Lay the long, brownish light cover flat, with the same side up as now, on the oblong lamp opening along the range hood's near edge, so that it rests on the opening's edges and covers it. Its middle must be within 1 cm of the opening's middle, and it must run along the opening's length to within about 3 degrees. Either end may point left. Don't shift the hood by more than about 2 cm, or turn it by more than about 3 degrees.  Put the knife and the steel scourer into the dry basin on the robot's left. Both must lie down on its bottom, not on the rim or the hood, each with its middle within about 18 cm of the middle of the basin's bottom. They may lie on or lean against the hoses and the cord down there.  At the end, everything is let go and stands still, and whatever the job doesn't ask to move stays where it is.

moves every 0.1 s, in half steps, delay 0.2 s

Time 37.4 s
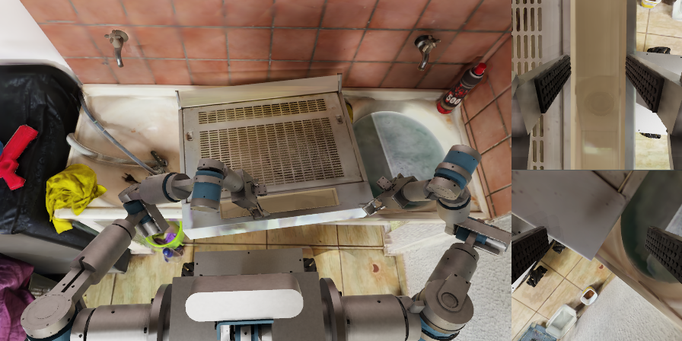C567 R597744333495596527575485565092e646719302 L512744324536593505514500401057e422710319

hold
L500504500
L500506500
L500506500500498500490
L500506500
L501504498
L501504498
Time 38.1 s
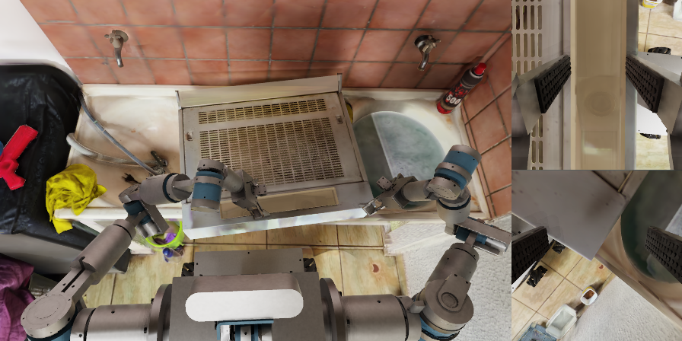C567 R597744333495596527575485565092e646719302 L512745325536593505515500401057e422710318

L502504501
L502504501
L500504500500498500490
L501506498
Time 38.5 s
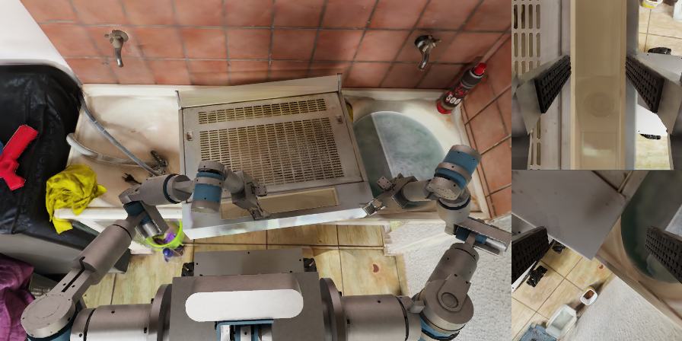C567 R597744333495596527575485565092e646719302 L512746324536593506515500401057e421711318

L500506500
L500504500
L503504499
hold
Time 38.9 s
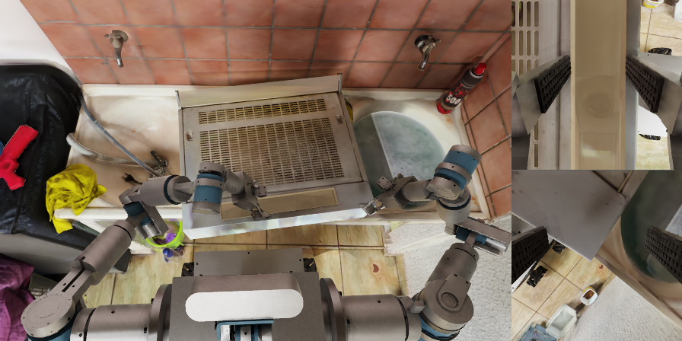C567 R597744333495596527575485565092e646719302 L512747324536593506516500401057e421712318

hold
hold
hold
L500500500500500500514
L500500500500500500512
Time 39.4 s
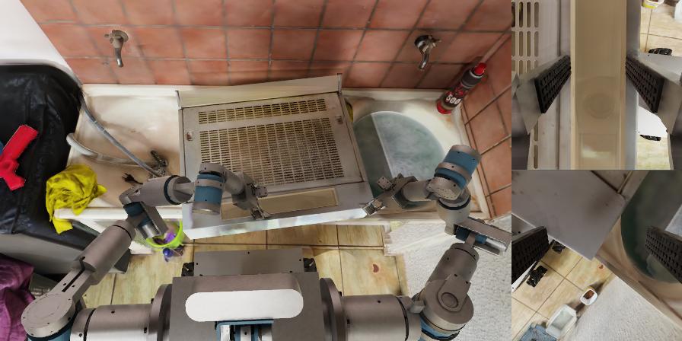C567 R597744333495596527575485565092e646719302 L513747324536593506516500401057e421712318

L498500499500500500510
hold
hold
hold
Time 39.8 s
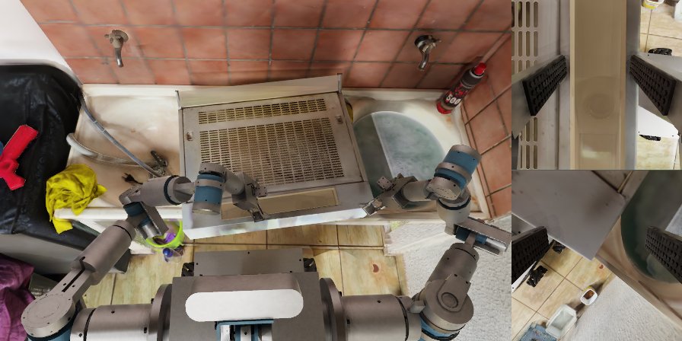C567 R597744333495596527575485565092e646719302 L513747324536593506516500401066e421712318

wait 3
L500488500
L502476501
L502476501
L494478500500500500510
L488476498500500500510
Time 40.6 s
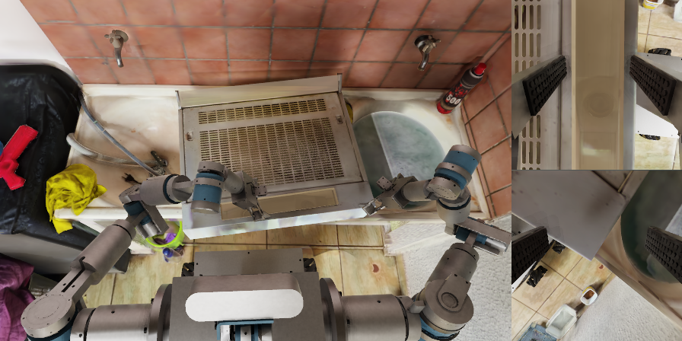C567 R597744333495596527575485565092e646719302 L512745324536593506516500401066e422710318

L486474497500500500507
L486476497
L485476499
L487476500e492476510
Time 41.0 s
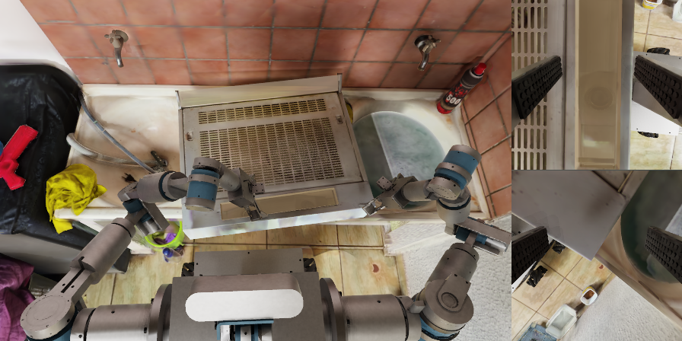C567 R597744333495596527575485565092e646719302 L510740324535593506516500401074e422708319

L487474500e492474510
L485474499
L490486499
L496496499
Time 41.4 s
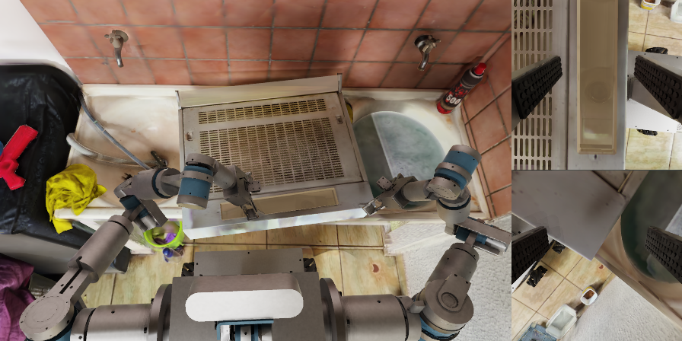C567 R597744333495596527575485565092e646719302 L508735323536593506516500401074e421704321

hold
hold
hold
hold
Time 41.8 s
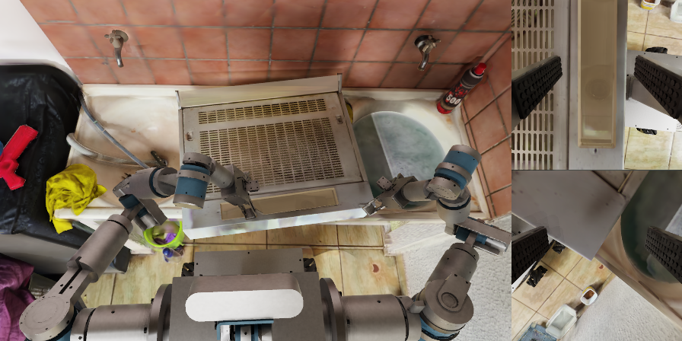C567 R597744333495596527575485565092e646719302 L507733323536593506516500401074e420703321

hold
hold
hold
hold
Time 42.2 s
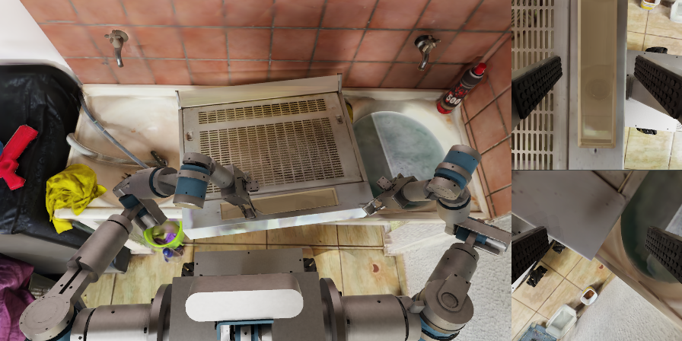C567 R597744333495596527575485565092e646719302 L507733323536593506516500401074e420703321

hold
hold
hold
hold
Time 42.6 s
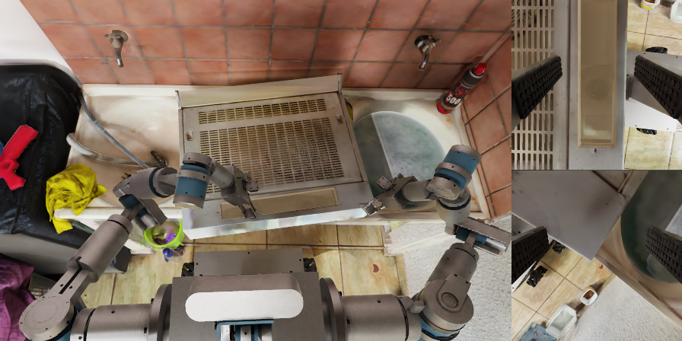C567 R597744333495596527575485565092e646719302 L507733323536593506516500401074e420703321

hold
hold
hold
hold
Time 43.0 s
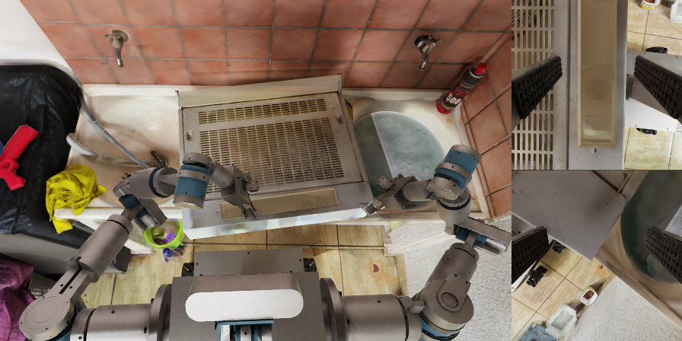C567 R597744333495596527575485565092e646719302 L507733323536593506516500401074e420703321

done
